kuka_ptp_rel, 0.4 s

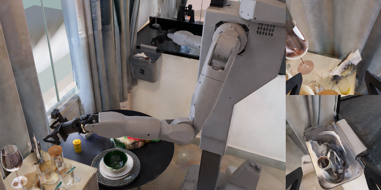R joints -9 -33 -9 77 -37 -37 -12, 671 -628 278, 75 -33 -57, -40 -91 -1, 88. L joints 10 28 27 -79 14 33 13, 654 703 378, 88 30 -38, 31 -95 -2, 88. Torso joints -100. Base. Camera -201 1526 1349, 34 -75 -56, -91 -42 0

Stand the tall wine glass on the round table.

R: GRIP(90.0)
L: PTP_REL {A1 4.28, A2 3.49, A3 3.94, A4 8.23, A5 0.50, A6 -4.28, A7 -1.36}
L: GRIP(90.0)
SET_base({forward 0.0, left 0.0, turn_left 0.09})
